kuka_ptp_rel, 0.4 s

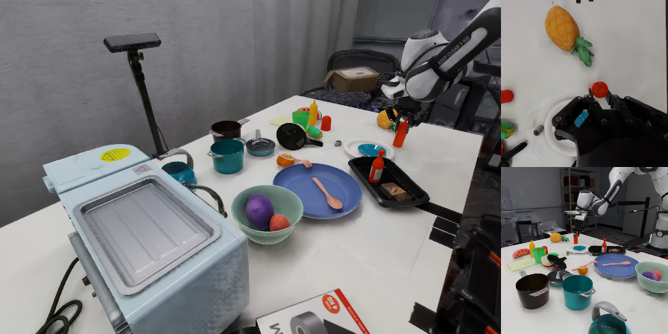R joints -38 30 -3 -109 -26 150 -109, 494 -470 78, 0 -34 -94, -100 -1 0, 33. Camera 311 572 492, 57 -62 -54, -75 -66 -2

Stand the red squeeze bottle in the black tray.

PTP_REL {A1 -0.57, A2 -2.93, A3 0.83, A4 -0.43, A5 0.79, A6 -2.10, A7 -1.65}
GRIP(0.0)
